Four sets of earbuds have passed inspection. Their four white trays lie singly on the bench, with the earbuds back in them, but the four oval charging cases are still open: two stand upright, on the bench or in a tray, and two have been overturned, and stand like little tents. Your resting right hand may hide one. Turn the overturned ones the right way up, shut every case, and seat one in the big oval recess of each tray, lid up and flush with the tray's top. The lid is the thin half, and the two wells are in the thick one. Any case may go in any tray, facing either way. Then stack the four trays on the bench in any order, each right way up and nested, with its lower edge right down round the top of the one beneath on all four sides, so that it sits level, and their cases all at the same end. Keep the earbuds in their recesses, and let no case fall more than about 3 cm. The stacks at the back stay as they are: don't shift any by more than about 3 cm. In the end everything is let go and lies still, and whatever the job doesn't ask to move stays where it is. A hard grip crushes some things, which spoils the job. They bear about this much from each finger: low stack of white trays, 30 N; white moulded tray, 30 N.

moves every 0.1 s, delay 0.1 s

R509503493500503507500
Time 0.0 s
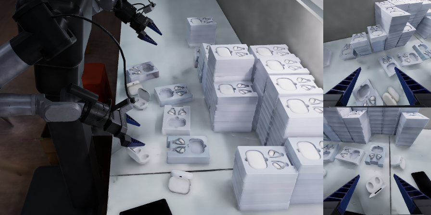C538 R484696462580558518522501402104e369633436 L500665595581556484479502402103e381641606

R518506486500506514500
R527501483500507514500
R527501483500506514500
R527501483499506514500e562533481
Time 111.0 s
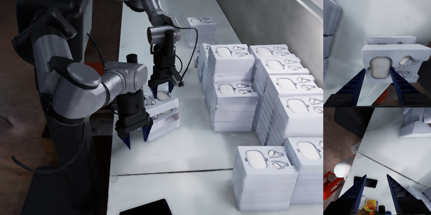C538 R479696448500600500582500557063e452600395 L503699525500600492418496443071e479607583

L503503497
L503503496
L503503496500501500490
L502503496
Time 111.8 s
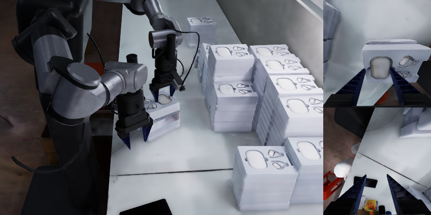C538 R479696448500600500582500557063e452600395 L505701521500600492418496444071e480609580

L502505498
L501503497
L500501495
L500500496
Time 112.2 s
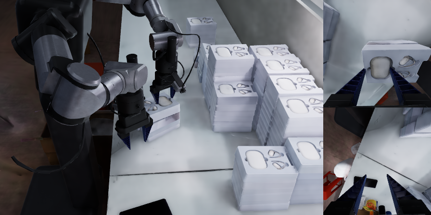C538 R479696448500600500582500557063e452600395 L505703520500600492417495444071e480610578

L500500497
L501500496
L501500497
L500502498502499500490
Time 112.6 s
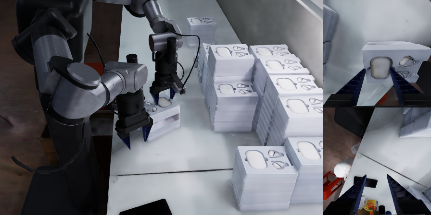C538 R479696448500600500582500557063e452600395 L505703519500600492417496444071e480610576

L500504499505499500490
L500504498505500500490
L500504499504500500490
L500506500504500500490
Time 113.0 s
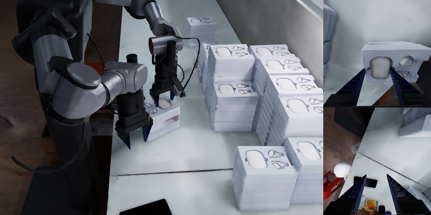C538 R479696448500600500582500557063e452600395 L505704518500600497418499443071e480611572

L501503500
hold
hold
hold
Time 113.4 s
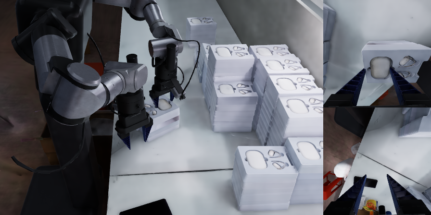C538 R479696448500600500582500557063e452600395 L505705518500600500417500444071e480611570

hold
hold
L500500500
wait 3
L500500500500500500514
L500500500500500500508
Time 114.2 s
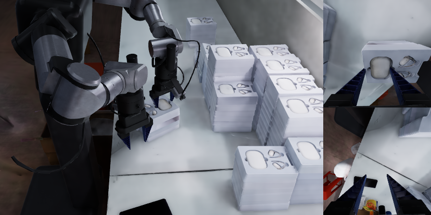C538 R479696448500600500582500557063e452600395 L505705518500600500418500443073e480611570

L500500500500500500505
hold
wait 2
L499495499
L499491499
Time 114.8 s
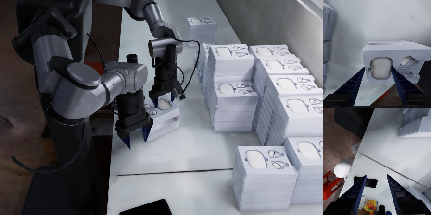C538 R479696448500600500582500557063e452600395 L505705518500600501417501443080e481610570

L500478500
L502468501
L503463499
L502464499
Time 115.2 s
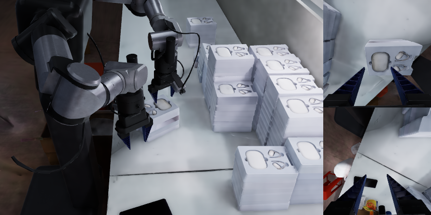C538 R479696448500600500582500557063e452600395 L505696518500600501418500443080e481606571

L502478500
L502492500
hold
hold
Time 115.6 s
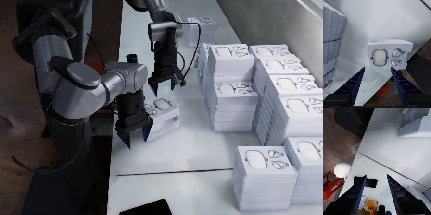C538 R479696448500600500582500557063e452600395 L505689518500600500417501444080e482602572

hold
hold
hold
hold
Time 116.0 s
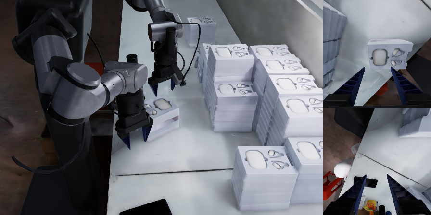C538 R479696448500600500582500557063e452600395 L505689518500600500417501444080e482602573

hold
hold
hold
hold
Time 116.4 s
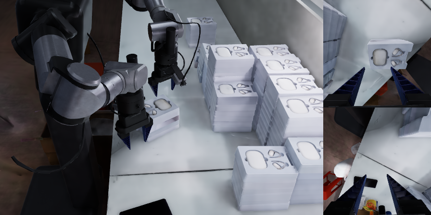C538 R479696448500600500582500557063e452600395 L505689518500600500417501444080e482602573

hold
hold
hold
hold
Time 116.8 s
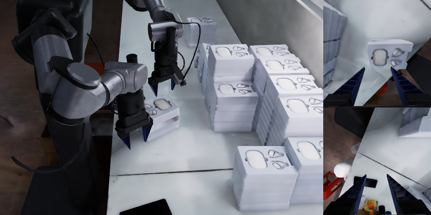C538 R479696448500600500582500557063e452600395 L505689518500600500417501444080e482602573

done
